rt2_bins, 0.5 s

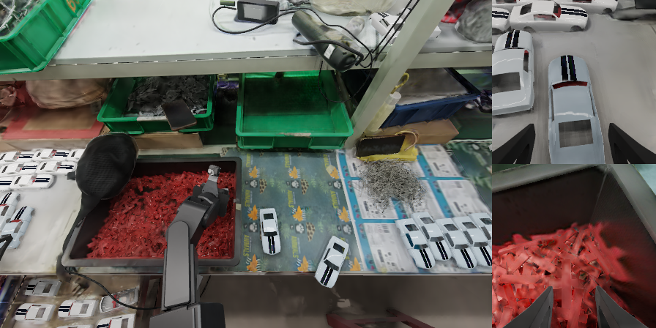R 745 -175 49, 68 -22 -70, -32 -95 -1, 36. L 600 468 44, 82 0 -57, 0 -100 1, 62. Camera 484 -276 634, 52 3 -85, 0 -100 -4

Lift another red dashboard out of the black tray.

0 128 128 127 128 128 128 162 128 128 129 128 128 128 95
